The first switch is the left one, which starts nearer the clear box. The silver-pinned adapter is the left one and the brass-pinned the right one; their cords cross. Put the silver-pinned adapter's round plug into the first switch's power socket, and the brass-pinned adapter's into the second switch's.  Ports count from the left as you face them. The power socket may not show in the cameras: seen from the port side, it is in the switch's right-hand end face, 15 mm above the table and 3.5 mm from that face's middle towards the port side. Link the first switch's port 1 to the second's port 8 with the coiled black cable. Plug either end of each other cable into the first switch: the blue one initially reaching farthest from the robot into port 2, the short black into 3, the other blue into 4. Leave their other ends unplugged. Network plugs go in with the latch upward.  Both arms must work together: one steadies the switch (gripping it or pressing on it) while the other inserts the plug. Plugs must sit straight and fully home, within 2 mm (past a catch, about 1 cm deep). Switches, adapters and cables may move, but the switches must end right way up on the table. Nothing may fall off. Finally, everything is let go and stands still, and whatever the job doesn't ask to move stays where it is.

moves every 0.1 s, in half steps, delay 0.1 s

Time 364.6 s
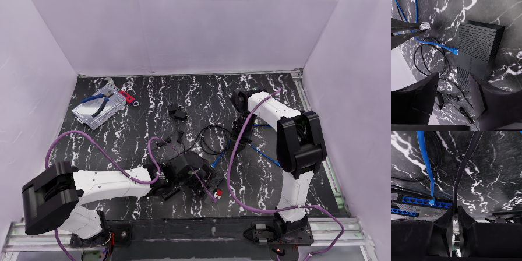C557 R536698350487597479592504460007 L511691332566566536459572444049

R450478484480544503494 L528484537552464484500
R461480487482534502494 L520486535544466487500
R469482489484526501494 L513482532541470486500
R474484488487520501494 L514482526538474488500
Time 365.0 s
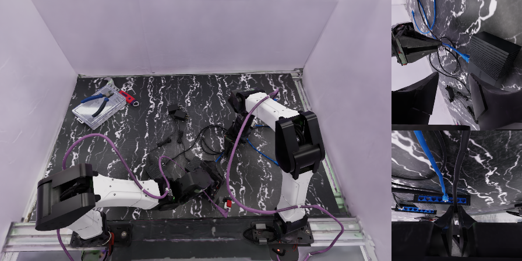C557 R531697349481595476582502443007 L516690332566554553467584456049

R476484489488516500494 L512490523536476489500
R480486487488512500494 L508492521529478494500
R483486487491508501494 L506494520528478492500
R485486488491506501494 L504492518528478492500
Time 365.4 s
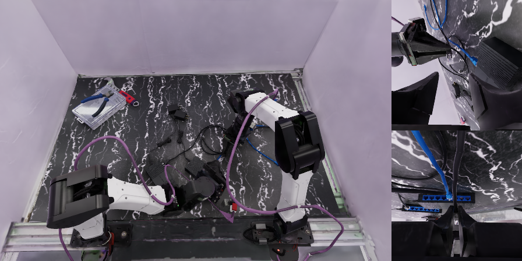C557 R529697349479595475578501438007 L519689332564545562472589465049

R488488489491504501494 L503494517524482492500
R488488489493504500494 L497496518518484496500
R489488490493502500494 L494496518514486496500
R492490495 L492498517512486497500
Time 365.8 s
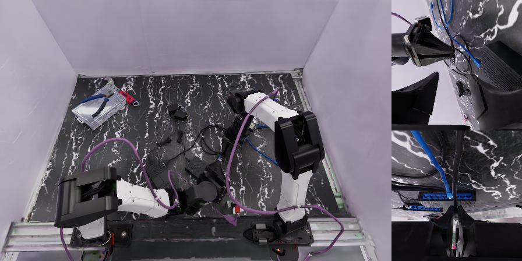C557 R528696348479594474577500437007 L521688332564540566474592470049

R496494498 L493502516511486498500
L492504514509488499500
L492504514507488500500
L495498510506492499500
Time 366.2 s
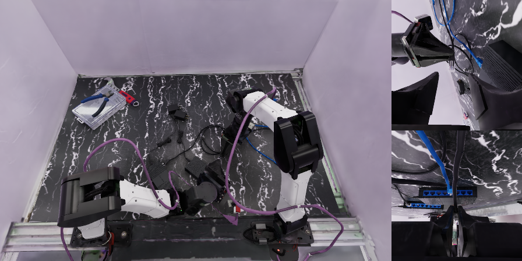C557 R527695348479594472577499436007 L520689333562538569475593472049

L497494507505494497500
L499494503
hold
hold
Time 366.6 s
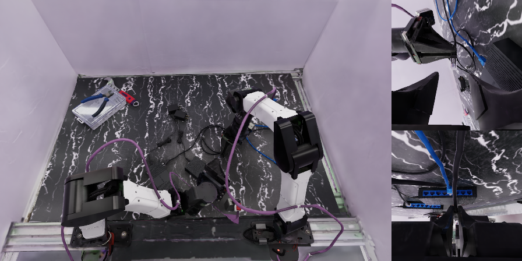C557 R527695348479594472577498436007 L520688335560535572477594474049

L500504500
L502504499
L501504497
L501504497
L501504497
L502504499
L501504497
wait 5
L502502503
L504502507498498501500
L510502513501496502500
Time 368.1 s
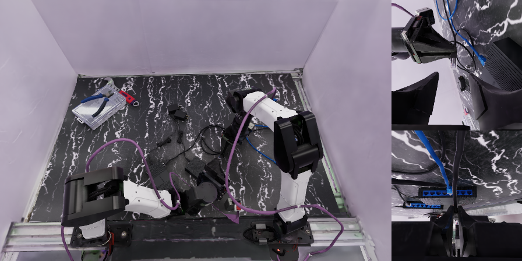C557 R527695348479594472577498436007 L520688335559535573477594474049

L515502517
L519494519
L523484521502496496500
L525476525503496493500
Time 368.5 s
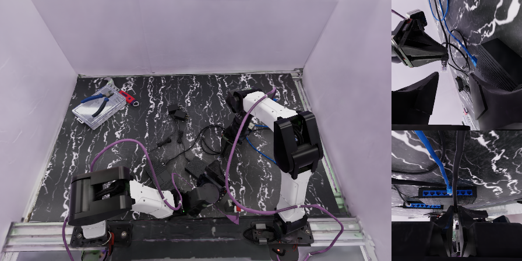C557 R527695348479594472577498436007 L520692335558538572473592473049

L525476529502496492500
L518480529503496493500
L515482528503496493500
L516480525503498493500
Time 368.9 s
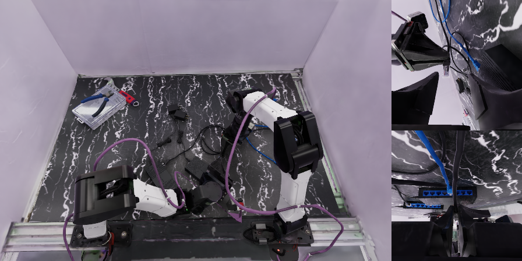C557 R527695348479594472577498436007 L522692336557538572473592473049

L518476522504498491500
L517472520504498491500
L514470519504498491500
L516470518504498491500
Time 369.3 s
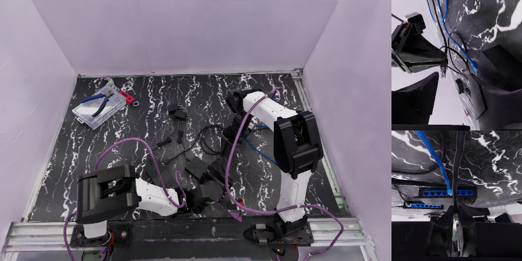C557 R527695348479594472577499436007 L522693337557539572472592473049

L514470519504496491500
L512472516504496491500
L506484510503498493500
L500494504
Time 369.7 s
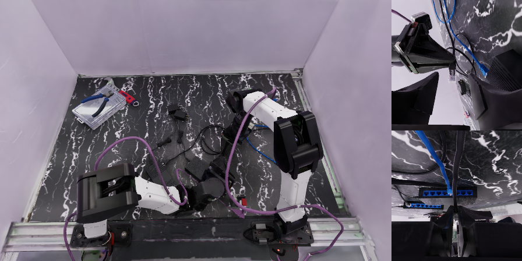C557 R527695348479594472577499436007 L524690339558536573475593473049

hold
hold
hold
hold
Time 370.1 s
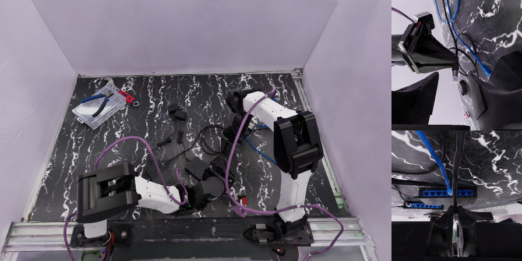C557 R527695348479594472577499436007 L524689339558535573477594474049

hold
hold
hold
L497504499
L497504499
L497504499
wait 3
L497502499498500501460
L497502499498500501460
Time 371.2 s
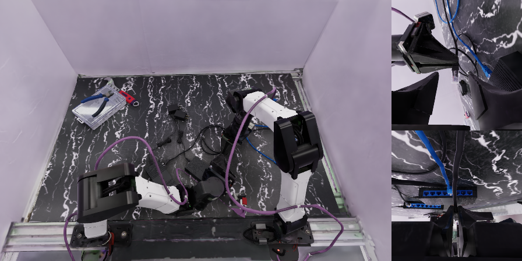C557 R527695348479594472577499436007 L524689339558535573477594474043

L497502499498500501463
L500498500500500500489
L500498500500500500490
L500498500500500500490
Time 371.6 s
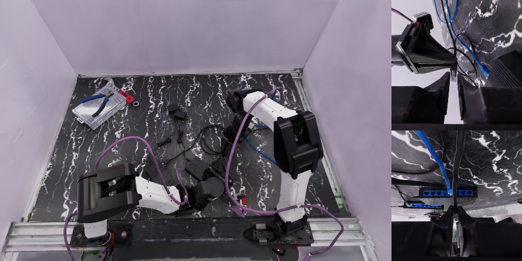C557 R527695348478594472577499436007 L524690339558536573476593474011

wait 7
R502500499500500500518
R502500499500500500518
R502500499500500500516
hold
hold
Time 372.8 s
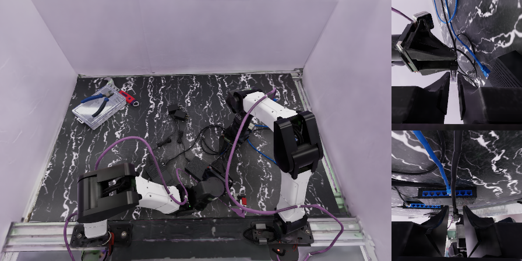C557 R527695348479593472577498436024 L524690339558536573476593474011

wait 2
R498500501498500504500 L500498500488492484490
R497500499494500506500 L500498500475486468490
R496502498491498508500 L500496500457474442490
R494504494487498510500 L503492501442464423490
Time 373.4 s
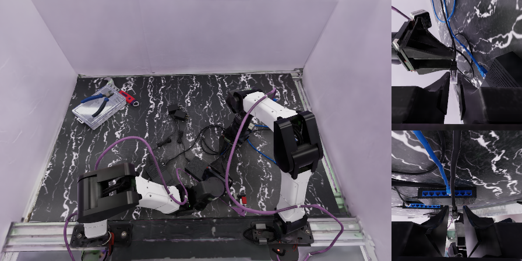C557 R527696348479593471577498437024 L523691339557537573481593468011

R494502494486498511500 L507484500434460407490
R496498493487498513500 L510478501429456398490
R497494492487498513500 L510476501424454394490
R499490491485498514500 L512478500423454392490
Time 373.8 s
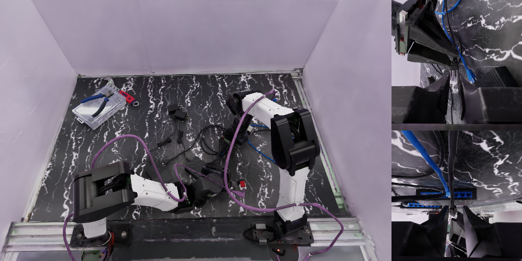C557 R527698347475591467578498438024 L522692339557537574521580444011

R501490490484498512500 L512480497422454393490
R501488487482498513500 L512484497423454395490
R500486488482498513500 L513486494431460404490
R498484489482498513500 L513486494438464416490
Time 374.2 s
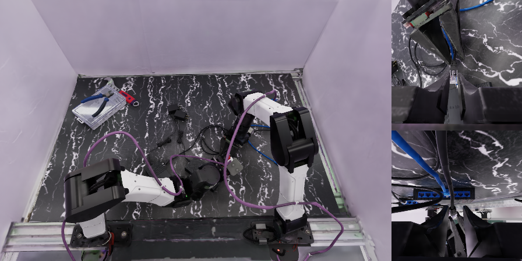C557 R528699346472588462579498439024 L522692340556537574564538433011

R495484492486500511500 L512486493457476439490
R493484493489500509500 L508488490473488460490
R492484495493502507500 L508488490485496476490
R493484497494502506500 L505490490490500485490
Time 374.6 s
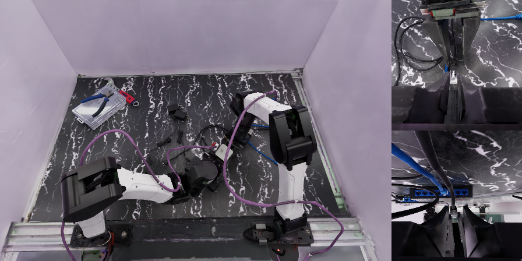C557 R528698345470585457580498440024 L523691340556536575578507438011

R493486500496502505500 L505490492495500489490
R496488500 L503490493496500490490
R496492500 L501490494497500492490
L502492496
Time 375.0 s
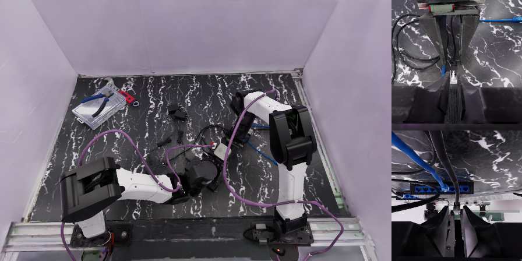C557 R528697345468584456579499439024 L524691339556536574579502439011

L503494498
hold
hold
hold
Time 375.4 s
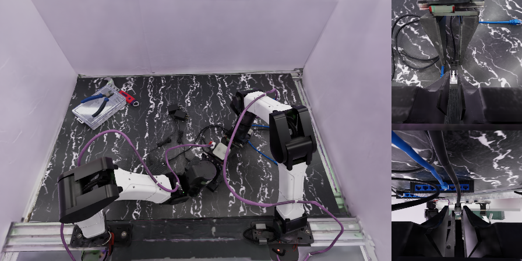C557 R527696345467583455579498439024 L524690339557536574579500439011

R502506499
R502512496
R502514496
R502514496
R502514496
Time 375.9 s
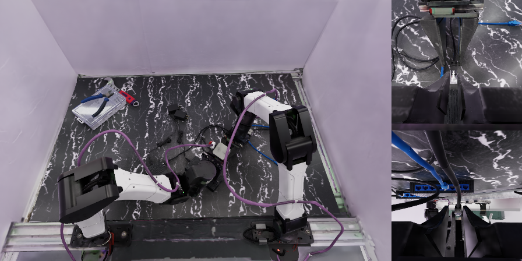C557 R527696345468583455579498439024 L524690339557535574579500439011

R502512496
R502512496
R502510499
R501506502
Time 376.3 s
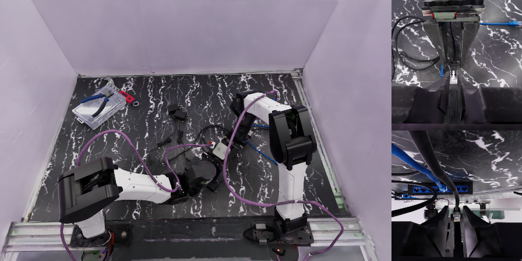C557 R528698344468583455579498439024 L524689339558535574579500439011

hold
hold
hold
hold
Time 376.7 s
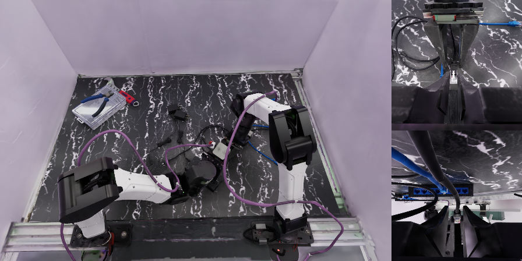C557 R528698344467583456579499439024 L524689339558535574579500439011

hold
R502498499500500500476
R503498498500500500476
R503498498500500500485
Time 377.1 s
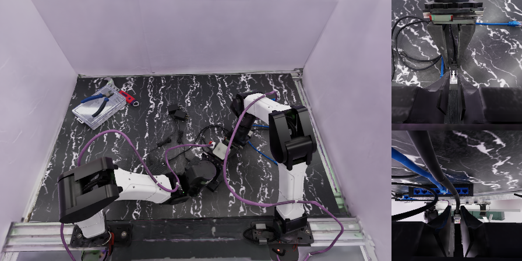C557 R528698344467583456579499439012 L524689339557535574579500439011

R503498498500500500491
R502496499500500500491
R502496499500500500491
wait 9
L500502500501500502540
L500502500501500502540
L498502501499500503540
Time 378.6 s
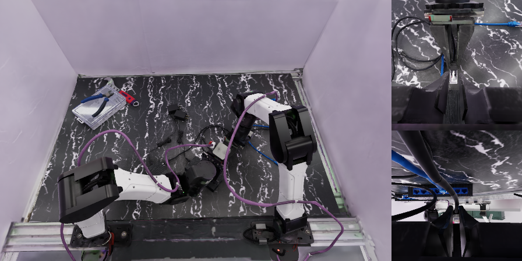C557 R528698344467583455579499439010 L524689339558535574579500439031

L497502499499500503540
L499502498499500503536
L497502499499500503523
hold
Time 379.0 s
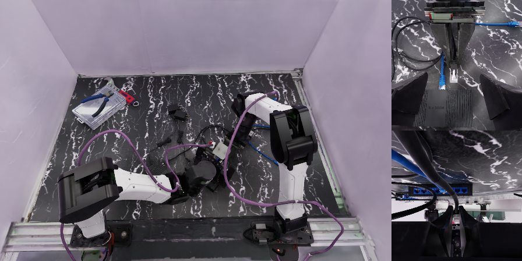C557 R528698344467583456579499438010 L524689339558535574579500439086

hold
hold
hold
L496494493
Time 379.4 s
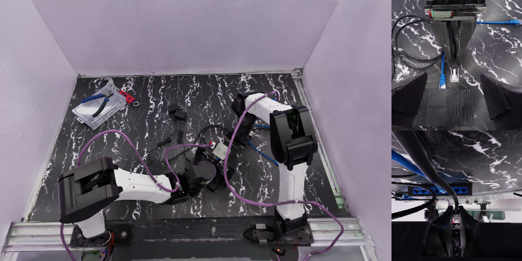C557 R528698344467583456579498438010 L524690339557536574579500439086

L492486486
L479476473501504497500
L466466465501506497500
L459464469502518499500
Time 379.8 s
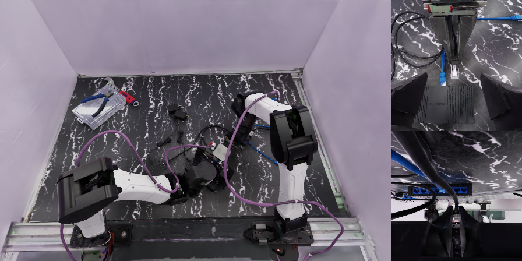C557 R528698344467583456579498438010 L522691338557537573578502438086

L466466479501528502500
L473484491500542507500
L474502500497550514500
R501500502507502493491 L473508503498558515500
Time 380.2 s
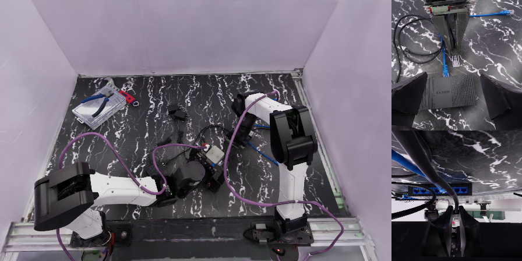C557 R528698344467583456579498439010 L518686335565538566571503429086

R501498502513506490491 L478508495498562515500
R501494502522510479491 L483506487497568514500
R497494507531514474491 L485504483497570514500
R494498513536518468491 L485502483497570514500
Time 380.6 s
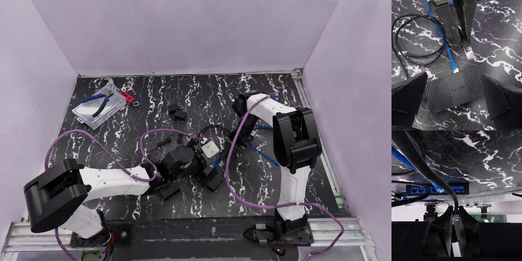C557 R530696343471587460578497437010 L513689338574545549552507415086

R493502519539520464491 L489492486497570511500
R496506524540524463491 L495480489498572508500
R499508524542526462491 L494482490497572507500
R500506526542526462491 L490494487496572509500
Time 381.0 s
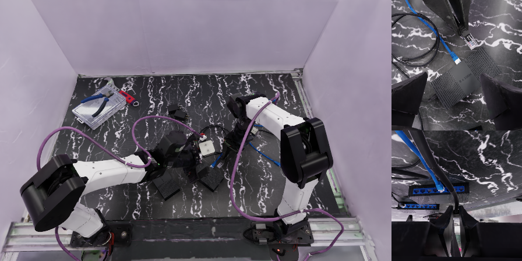C557 R529694342483596476574496433010 L510689339581552527526509404086

R499504529543526464491 L484510482494570513500
R499506532536522471491 L480514479491570515500
R502510529530520476491 L477510479490570514500
R504512528521516485491 L474508481490570514500
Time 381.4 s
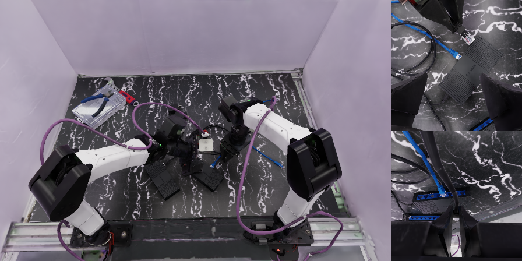C557 R529692342497600493568496427010 L508690341581559504497510401086

R503512527515512490491 L469510477489570512500
R498510523513508494491 L467510474487566513500
R495510522510504496491 L466510469486562511500
R494510520510504496491 L470504467484550508500
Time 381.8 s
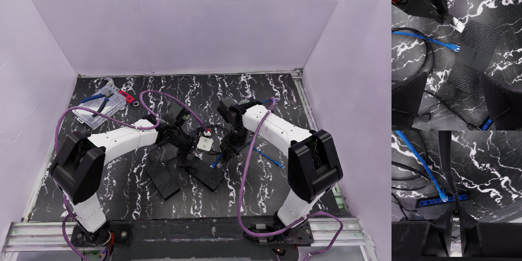C557 R530693343502600497564496424010 L505691343572566481468509406086

R493508519509502499491 L470502467483546506500
R492508517509502499491 L469498470483544506500
R493508511 L472494475482538504500
R497506507 L475494475483530503500
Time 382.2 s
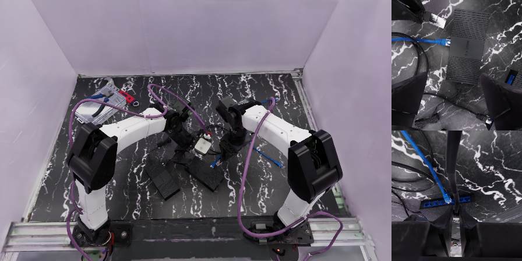C557 R529693345503600501564499423010 L503693343562571466447506415086

R500506500 L474494474480524503500
R502504499 L480494475482516502500
R502504496 L486492481484508501500
L486492481486502500500
